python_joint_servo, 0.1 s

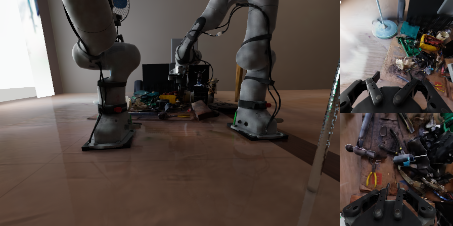R joints 32 1 6 -146 1 146 -48, 355 -45 97, -1 2 -100, 100 -9 -1, 28. L joints 3 -64 8 -159 4 124 7, 351 391 399, 51 0 -86, 1 -100 0, 90. Camera -664 160 245, 97 -12 -23, -12 -99 0
right.servo_j([0.563, 0.010, 0.103, -2.545, 0.019, 2.550, -0.837])
right.gripper.move(0.028)
left.servo_j([0.058, -1.122, 0.140, -2.769, 0.065, 2.168, 0.114])
left.gripper.move(0.090)

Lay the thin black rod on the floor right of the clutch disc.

right.servo_j([0.567, 0.060, 0.105, -2.518, -0.022, 2.568, -0.849])
